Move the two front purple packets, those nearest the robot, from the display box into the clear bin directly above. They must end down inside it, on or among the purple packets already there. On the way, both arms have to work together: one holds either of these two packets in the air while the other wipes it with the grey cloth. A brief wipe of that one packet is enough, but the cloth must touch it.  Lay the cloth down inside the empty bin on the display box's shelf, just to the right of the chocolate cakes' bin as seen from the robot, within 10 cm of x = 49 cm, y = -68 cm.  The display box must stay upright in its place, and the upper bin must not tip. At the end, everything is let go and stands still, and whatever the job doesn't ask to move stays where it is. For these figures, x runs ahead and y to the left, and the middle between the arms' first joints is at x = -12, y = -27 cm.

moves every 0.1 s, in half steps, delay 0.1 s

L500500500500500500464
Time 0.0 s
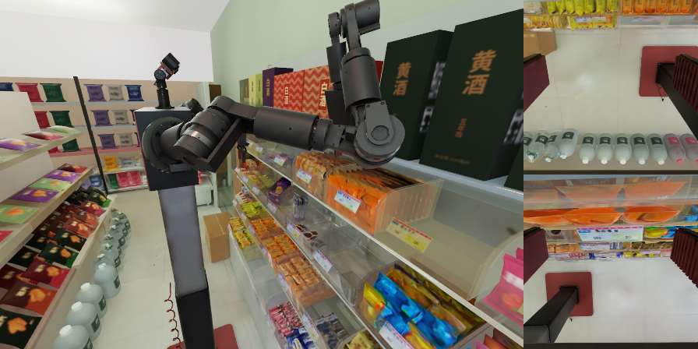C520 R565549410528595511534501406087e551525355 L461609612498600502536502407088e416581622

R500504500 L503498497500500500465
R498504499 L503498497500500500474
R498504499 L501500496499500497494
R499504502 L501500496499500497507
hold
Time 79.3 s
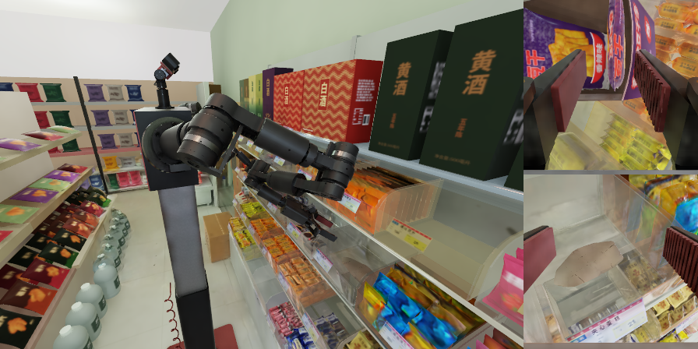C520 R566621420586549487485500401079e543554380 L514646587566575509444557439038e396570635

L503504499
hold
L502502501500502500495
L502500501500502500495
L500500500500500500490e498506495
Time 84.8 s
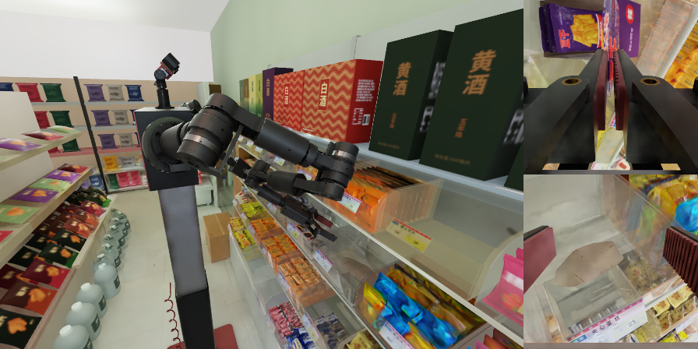C520 R566621420586549487485500401079e543554380 L490625568559566547455575451005e420590600

L498476499504500506500e539484488
L500490500e515494495
hold
hold
hold
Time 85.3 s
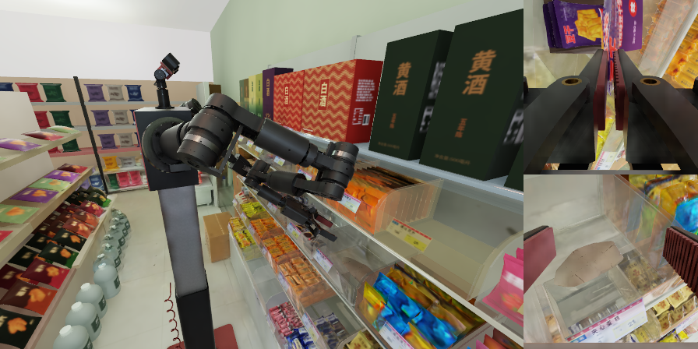C520 R566621420586549487485500401079e543554380 L490622567557567548453574452005e428588597

hold
L501500498e504500495
L500500494501500503500e509498493
L503502488502502505500e517494490
L506504481502504505500e526488489
L507504477503506508500e534484486
L506502474506508511500e542480482
L507500473506508511500e548474478
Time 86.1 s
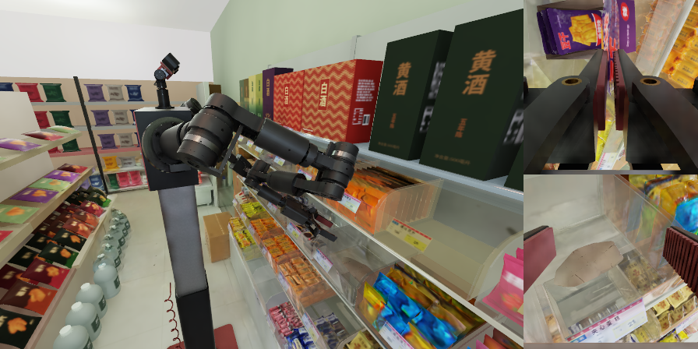C520 R566621420586549487485500401079e543554380 L491623562554570548445572457005e436583594

L507498471508508512500e552470473
L507494473510508513500e555464470
L504490474511508515500e558458467
L504484478513508516500e560452464
L504476480516506515500e561446462
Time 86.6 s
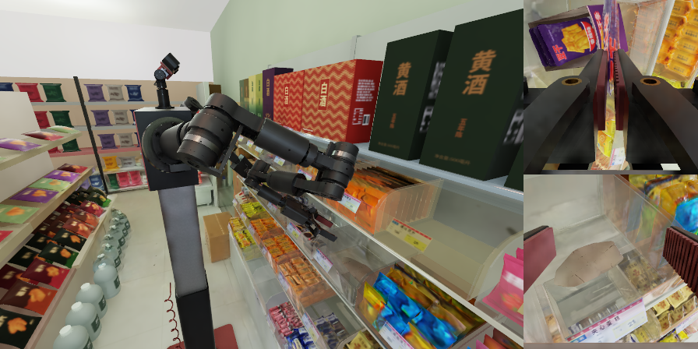C520 R566621420586549487485500401079e543554380 L491622556547572551433567468005e450573586

L502470486518506514500e560440457
L500462489520506515500e556434456
L498456495522504515500e553430454
L496448499523502513500e549426453
L494440504525502512500e545422453
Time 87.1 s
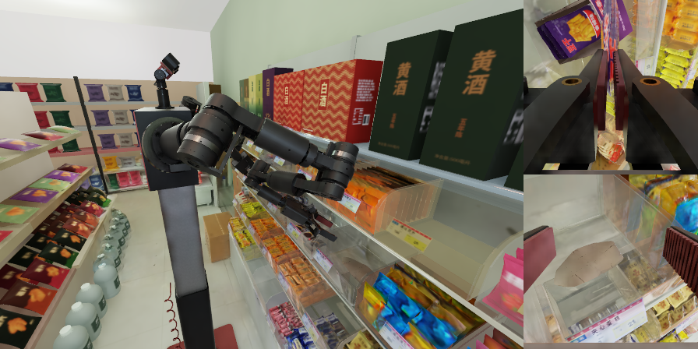C520 R566621420586549487485500401079e543554380 L490613555540568562424562481004e462559577

L491432507525500512500e540418454
L488426508526498510500e534418453
L487422510524496510500e528418453
L483418510525494508500e522418455
L480416511525494508500e516418455
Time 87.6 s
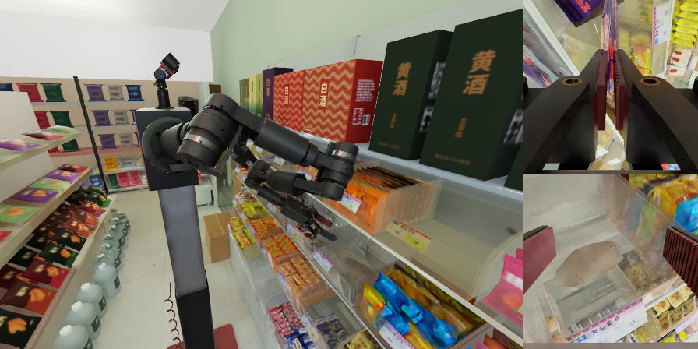C520 R566621420586549487485500401079e543554380 L485595558531556577418556491004e470539566

L477414510523494507500e511420457
L475416509522492504500e506424459
L474418507522490504500e501428460
L473422504520490504500e498434462
L473426504516492502500e494440467
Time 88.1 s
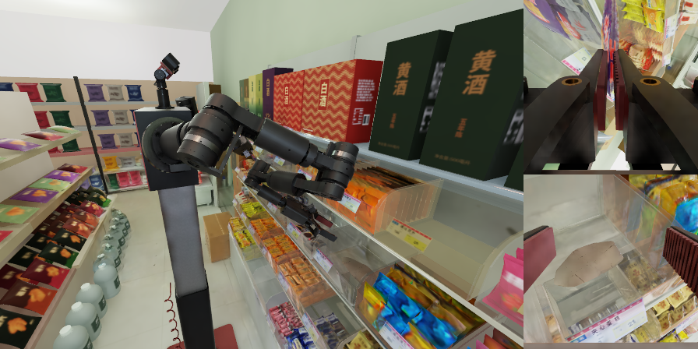C520 R566621420586549487485500401079e543554380 L477573560521541589415552496004e471519555

L473434502514492503500e494446472
L474442500514492503500e491452475
L477450499511494500500e492460477
L481460499508494501500e492468482
L487472499506496502500e494478487
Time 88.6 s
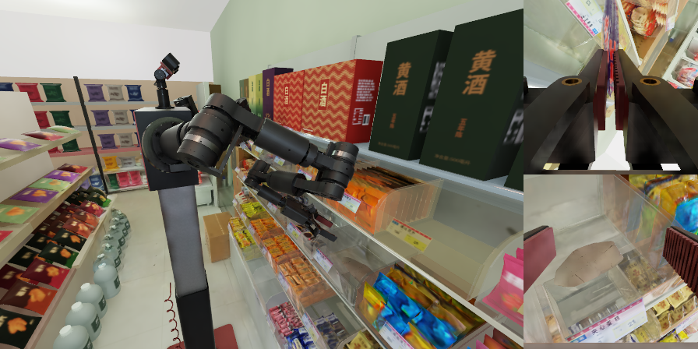C520 R566621420586549487485500401079e543554380 L472561560515533593414551495004e470510550

L494484500e497488492
L498494499e498496495
hold
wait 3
L509500506500500494500e501498503
L534504522500500478500e503494519
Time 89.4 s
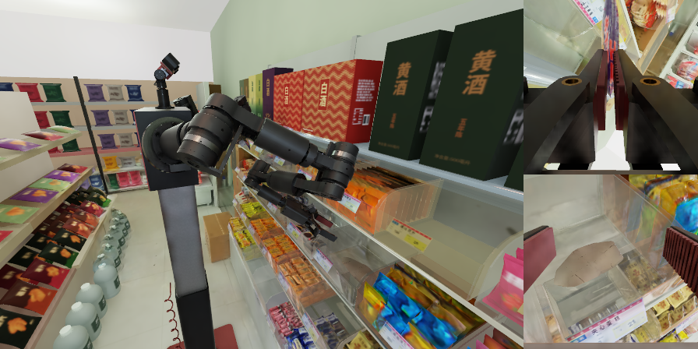C520 R566621420586549487485500401079e543554380 L473559561515531594416554495004e470507552

L566506546497504460500e507490542
L589504564496508447500e508486559
L598502572494510444500e507484569
L596498573494512446500e504484571
L582496565493514454500e501486567
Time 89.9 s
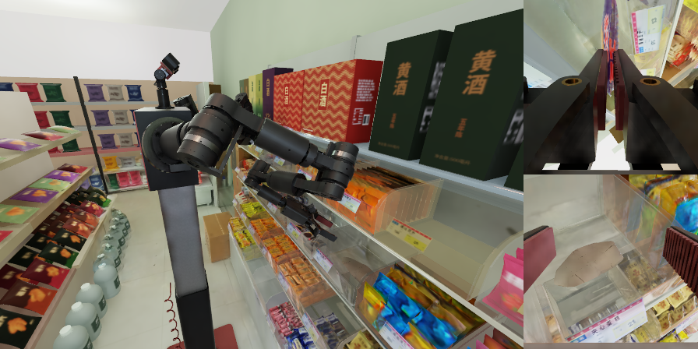C520 R566621420586549487485500401079e543554380 L496560576537524590450587497005e471504563

L562494551494512465500e500490554
L537496532497508481500e499494534
L514500514500502494500e498498514
L503500503
hold
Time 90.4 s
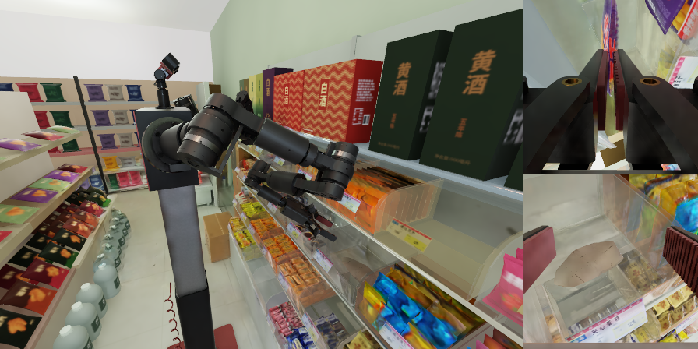C520 R566621420586549487485500401079e543554380 L502559582543520588461592498005e470502572

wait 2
L510512508493500497500e500498517
L536536528477500488500e496498552
L563558547463498481500e490498591
L576564557457498478500e482500609
L573552553461500478500e475502604
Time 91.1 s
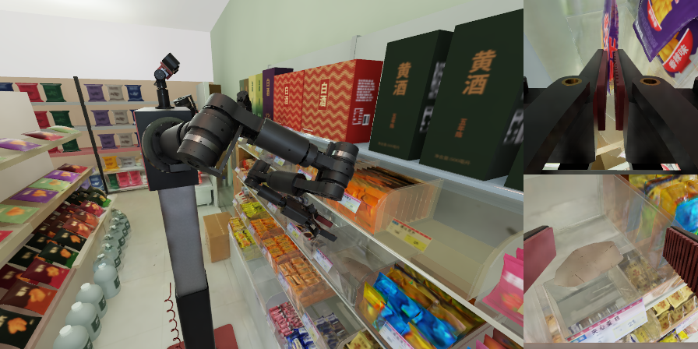C520 R566621420586549487485500401079e543554380 L514569589547535581472593476005e469502583

L549530539474500483500e479502574
L520510519490500494500e489500532
L504502506
hold
hold
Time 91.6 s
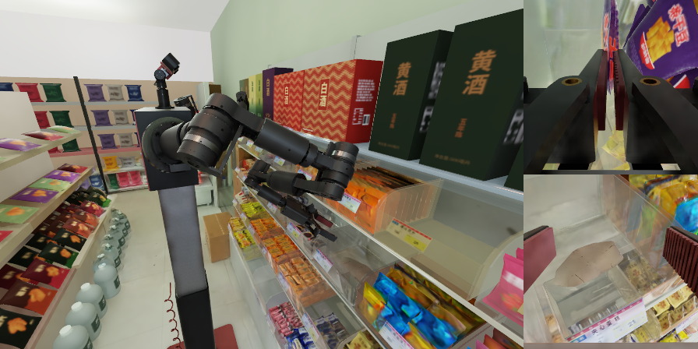C520 R566621420586549487485500401079e543554380 L520573594550540577479592466005e466502594

hold
L498494499501500498524
L497488497503500497524
L497492497503500499519
hold
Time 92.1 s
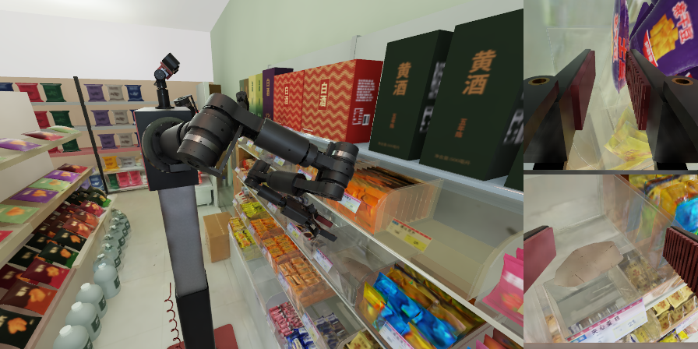C520 R566621420586549487485500401079e543554380 L520572594550539578479592467027e466502594

hold
hold
L499496493504498501500e505500487
L491482473510496506500e515502452
L480466442520492510500e523504410
L464456412526490515500e524508372
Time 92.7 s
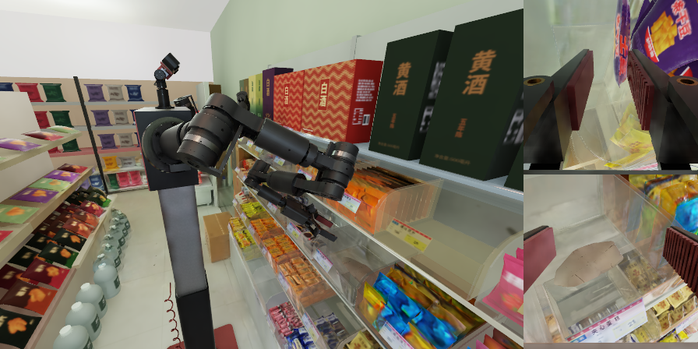C520 R566621420586549487485500401079e543554380 L516567586544533584475594476027e468503580

L447452390531490519500e515512349
L431452382530490521500e504516346
L423456385528492522500e490518358
L429466403522494520500e483516386
L454480438514498512500e486510428
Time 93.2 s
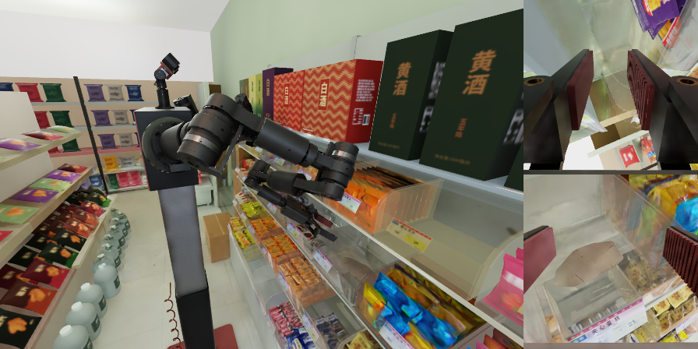C520 R566621420586549487485500401079e543554380 L500556561532519593459591496027e470506552

L480494475504500506500e494504472
L496498494
hold
hold
hold
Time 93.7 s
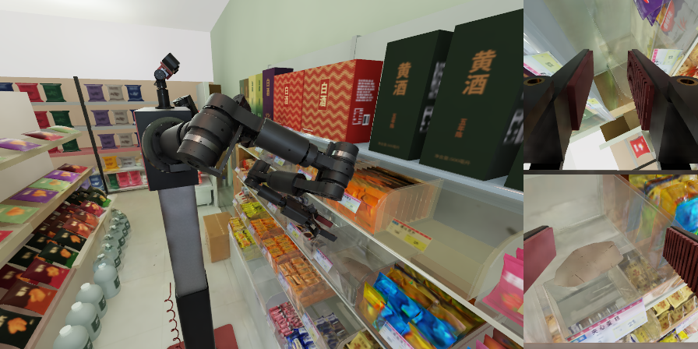C520 R566621420586549487485500401079e543554380 L498556559532519593458591497027e469507546

hold
hold
hold
hold
hold
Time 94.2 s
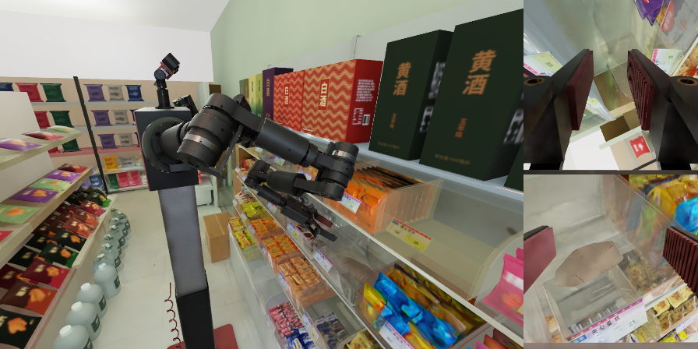C520 R566621420586549487485500401079e543554380 L498556559532519593458591496027e469507546

hold
hold
hold
hold
hold
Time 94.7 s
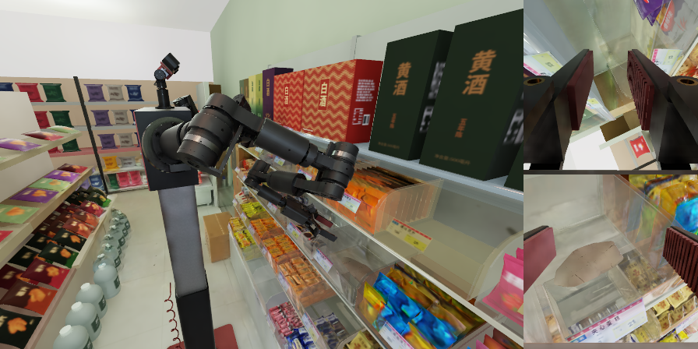C520 R566621420586549487485500401079e543554380 L498556559532519593458591496027e469507546

done
